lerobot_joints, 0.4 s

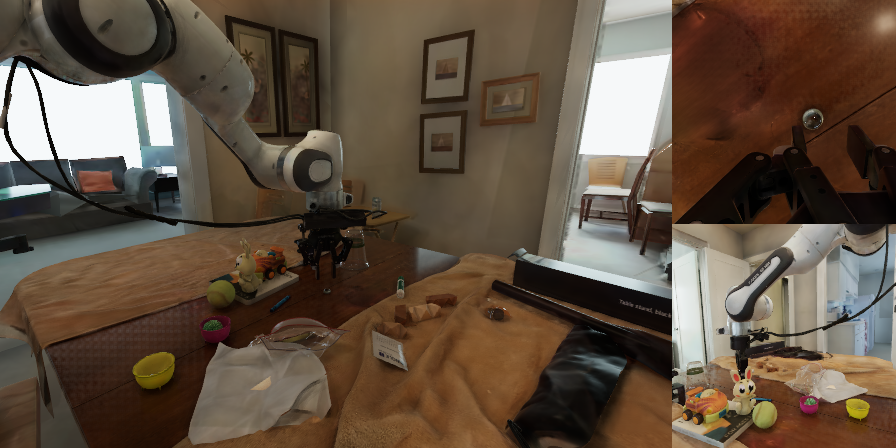R joints 10 44 1 -86 -2 130 -48, 701 138 53, 0 0 -100, -88 48 0, 38. Camera 213 -468 385, 63 73 -25, 76 -65 0
{"j1.pos": 10.0, "j2.pos": 44.4, "j3.pos": 1.2, "j4.pos": -86.1, "j5.pos": -1.8, "j6.pos": 130.3, "j7.pos": -48.4, "grip.pos": 43}

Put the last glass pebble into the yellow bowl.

{"j1.pos": 10.0, "j2.pos": 44.9, "j3.pos": 1.2, "j4.pos": -85.3, "j5.pos": -1.4, "j6.pos": 129.8, "j7.pos": -48.7, "grip.pos": 43}
